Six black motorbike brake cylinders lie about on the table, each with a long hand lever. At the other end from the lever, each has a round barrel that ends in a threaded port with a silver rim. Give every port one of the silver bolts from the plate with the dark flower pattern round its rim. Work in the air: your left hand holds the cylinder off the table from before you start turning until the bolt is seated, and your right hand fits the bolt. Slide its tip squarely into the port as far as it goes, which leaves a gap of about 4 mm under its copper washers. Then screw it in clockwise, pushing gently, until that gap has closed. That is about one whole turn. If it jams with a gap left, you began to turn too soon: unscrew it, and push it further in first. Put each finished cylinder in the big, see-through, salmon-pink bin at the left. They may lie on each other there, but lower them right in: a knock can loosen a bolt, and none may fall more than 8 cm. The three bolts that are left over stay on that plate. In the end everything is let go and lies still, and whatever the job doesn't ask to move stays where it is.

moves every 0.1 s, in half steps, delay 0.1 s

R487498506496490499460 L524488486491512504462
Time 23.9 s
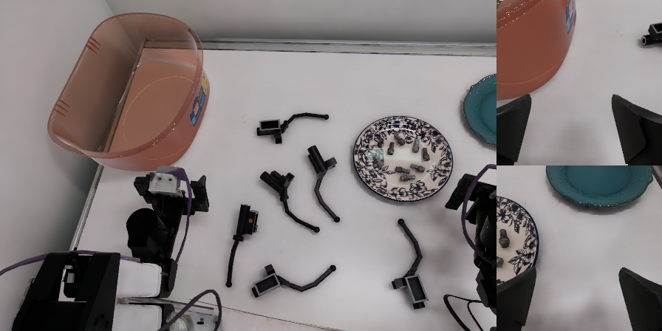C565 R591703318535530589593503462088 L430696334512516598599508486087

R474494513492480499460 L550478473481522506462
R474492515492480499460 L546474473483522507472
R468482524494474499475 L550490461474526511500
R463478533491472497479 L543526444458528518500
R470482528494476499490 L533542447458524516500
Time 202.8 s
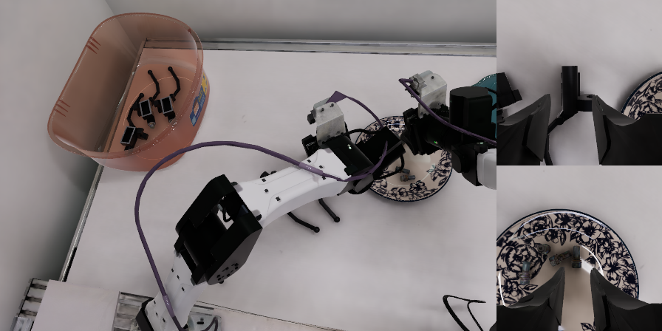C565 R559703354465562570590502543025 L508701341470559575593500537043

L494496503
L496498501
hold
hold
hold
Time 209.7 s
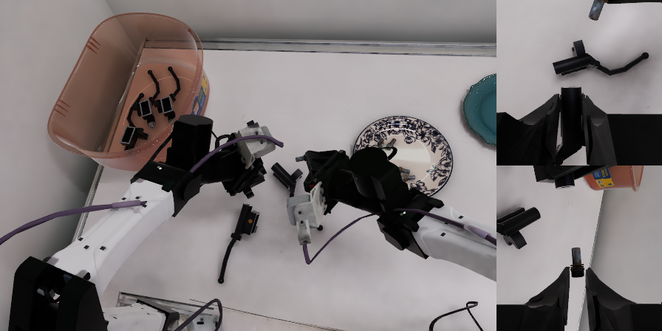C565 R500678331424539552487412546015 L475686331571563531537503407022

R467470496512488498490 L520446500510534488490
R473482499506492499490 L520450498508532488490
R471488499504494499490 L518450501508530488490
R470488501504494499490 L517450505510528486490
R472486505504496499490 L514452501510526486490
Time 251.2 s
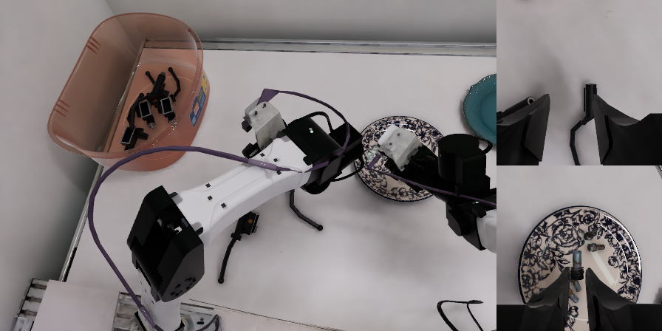C565 R548695336452550572564464568015 L480679331445556563576500566045

R503436493551452477490
R502440489549452477490
R504442487549452477490
R503444485547452477490
R503454483541456478490 L514526501
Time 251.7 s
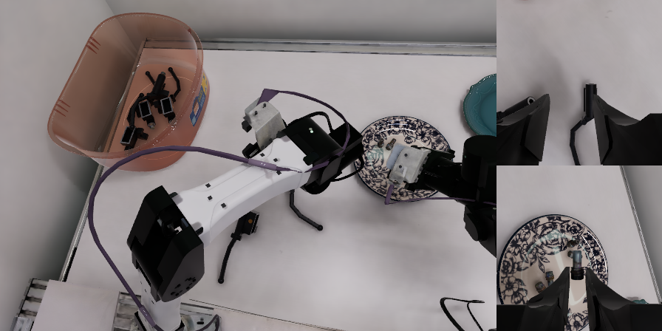C565 R550686335440541569538439569015 L480679331445556563576500566045

R501462482535460481490 L531552503
R498468480531464482490 L543576504
R497474482524470487490 L541578505
R497472484525472489490 L535576512
R500472488523476490490 L525562516501496496500
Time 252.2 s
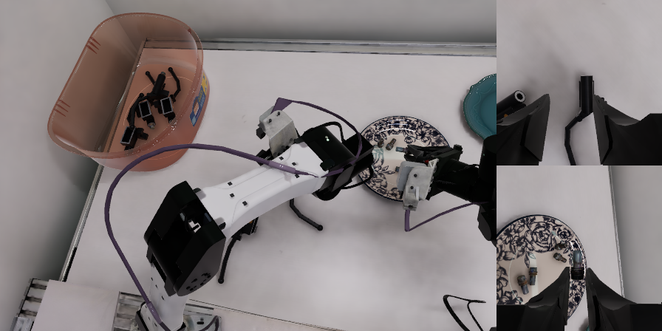C565 R550682333432538563521428566015 L485688330445555563577503564045

R500470490523478492490 L521554516503496493500
R501468492521480492490 L517554515501496496500
R499466494521482494490 L513552514
R499468496519484494490 L508548511
R500466500520486496490 L504544509
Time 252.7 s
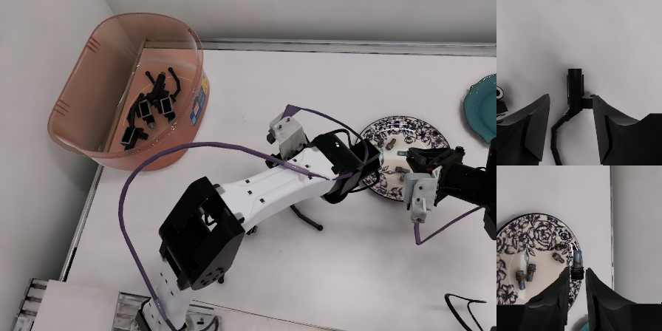C565 R550682331429538558511423563015 L489695332447555564577501564045

R500466502518488497490 L501536506
R502460502522484496490 L497528505
R502454500525480493490 L494526503
R504450497529476491490 L494524501
R501450496527476491490 L492524501
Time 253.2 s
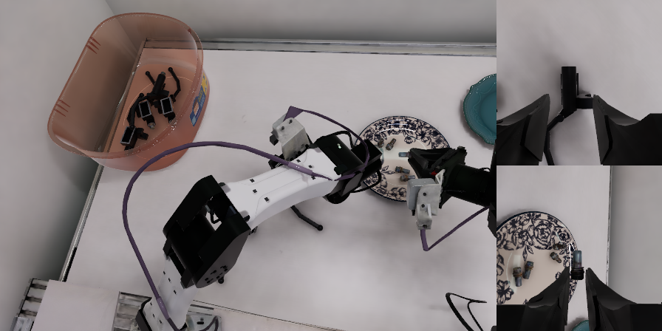C565 R551680330426538555503420560015 L490697333448556564577499564045

R497458496523480494490 L492524499
R497466496518486497490 L492522499
R495472497514490499490 L494514501
R498472500513492502490 L494506501
R498470500513494502490 L496502499
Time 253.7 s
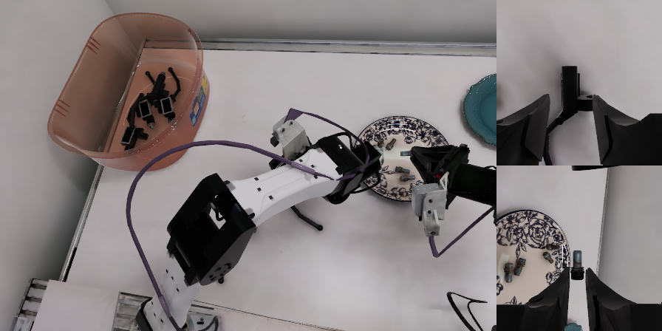C565 R551679330424538553497417556015 L489700333446555563576500565045

R498470502511494502490
R498474502511494502490
R498480502509496503490
R500490502
R500496502
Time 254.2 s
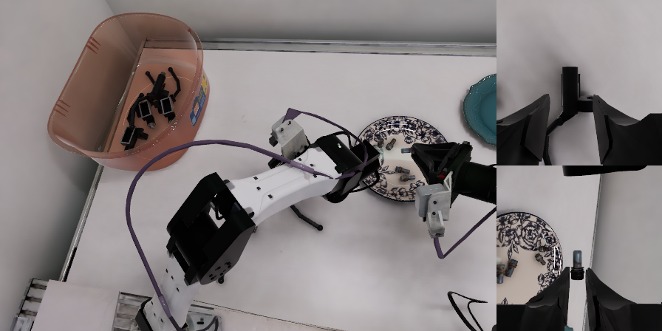C565 R551675329422535552496415552015 L489700333446556563576500565045

hold
hold
hold
hold
hold
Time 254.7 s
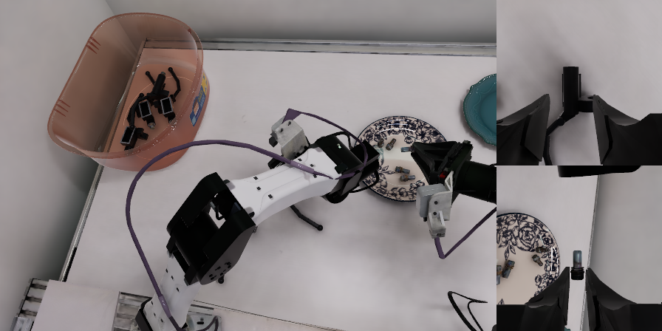C565 R551675330422534552496414550015 L489700333446556563576500565045

R502504500
R502506498
R502506498
R500506498
R500506498
R502506498
R502506498
R500506498
R500506498
R500506498
R500504498 L489512508502500500500
R500504498 L480524516
R500504498 L483522517
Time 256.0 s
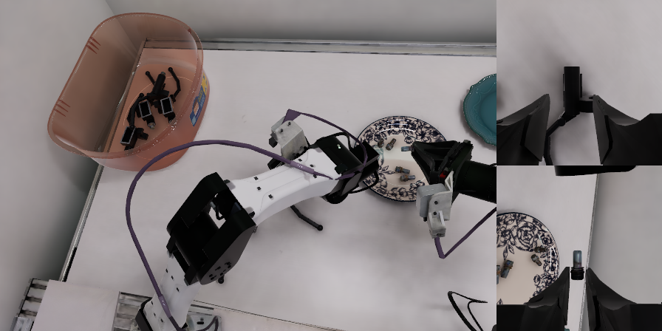C565 R551674330422534553496414550015 L487703332445556562576503565045

L487514527505498495500
L494508534509498492500
L497506527507500493500
L496508525507500495500
L498504525507500495500
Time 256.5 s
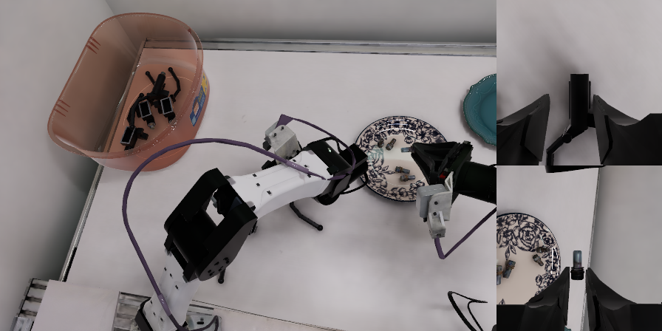C565 R551675330422534552497414551015 L484707334444556561575503566045

L499504527507500495500
L496506525505500495500
L494506525506500497500
L494508523
L498506523506502497500
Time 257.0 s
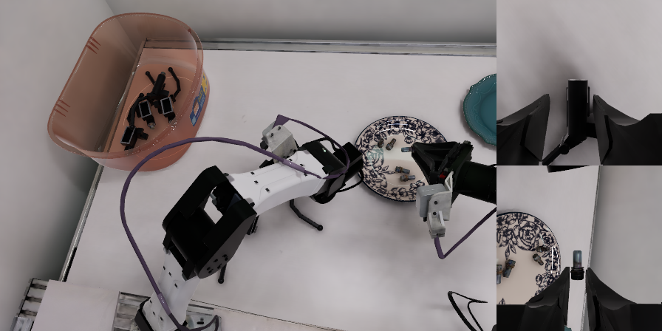C565 R551675330422534553497414551015 L483710336445557561575501566045

L500504520
L499500518
L501496516
L501494514
L501494514
